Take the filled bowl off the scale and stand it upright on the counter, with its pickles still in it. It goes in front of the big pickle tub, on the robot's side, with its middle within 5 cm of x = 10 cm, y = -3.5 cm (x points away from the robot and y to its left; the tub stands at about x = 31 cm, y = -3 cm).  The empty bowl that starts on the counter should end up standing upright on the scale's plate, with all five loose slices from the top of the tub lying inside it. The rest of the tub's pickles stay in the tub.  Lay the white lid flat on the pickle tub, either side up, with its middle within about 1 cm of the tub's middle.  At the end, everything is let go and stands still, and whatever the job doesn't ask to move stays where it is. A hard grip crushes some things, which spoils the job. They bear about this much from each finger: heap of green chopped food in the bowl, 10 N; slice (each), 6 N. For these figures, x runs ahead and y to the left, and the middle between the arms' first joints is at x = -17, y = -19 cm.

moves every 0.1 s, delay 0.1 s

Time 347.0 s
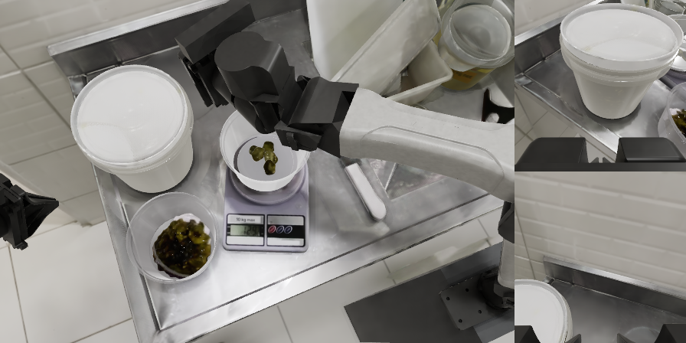C568 R482633352445527579580489560040 L418668305550548572583498444004

R516476496502498504500
R515477496502498504500
R512478497502498504500
R510479497502498503500
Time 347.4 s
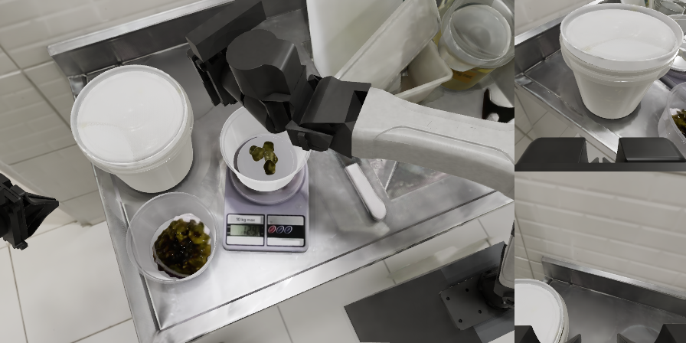C568 R485632351445527579580489559040 L418668305550548572583498444004

R508480498502498503500
R508480497502498503500
R508480497501498503500
R508480497501498504500
R507482498501498503500
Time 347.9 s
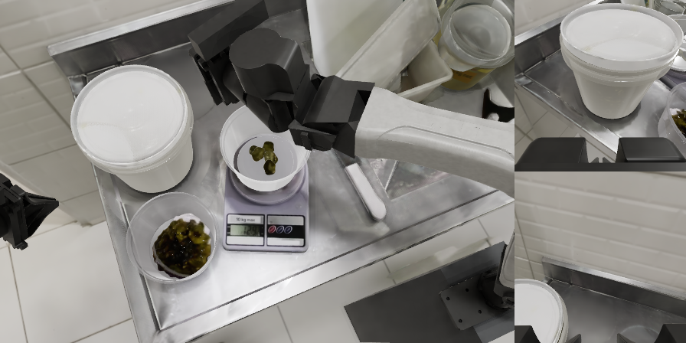C568 R486630351444526579579489560040 L418668305550548572583498444004

R505488499
R501497499
R499504499
R499506500
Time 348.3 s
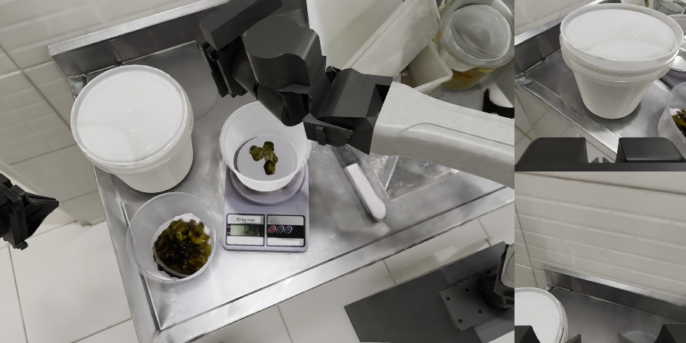C568 R488625351442523578579491561040 L418668305550548572583498444004

R499505500
R499504500
R499504500
R499504500
R499504500
R499504500
R499503500
R499503500
R499503500
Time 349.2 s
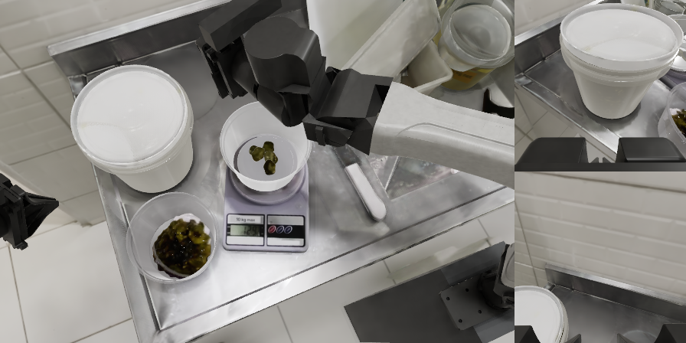C568 R488625350442524578579491561040 L418668305550548572583498444004

R499502500
R499502500
R499502500
R499502500
R499502500
R499502500
R499502500
R499502500
R499502500
R499502500
R499502500
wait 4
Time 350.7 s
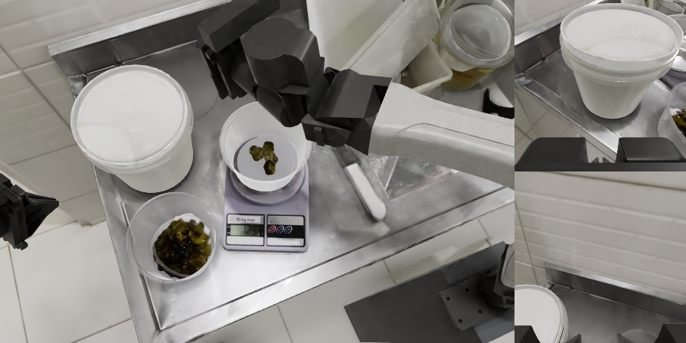C568 R487626351442525578579491561040 L418668305550548572583498444004

done
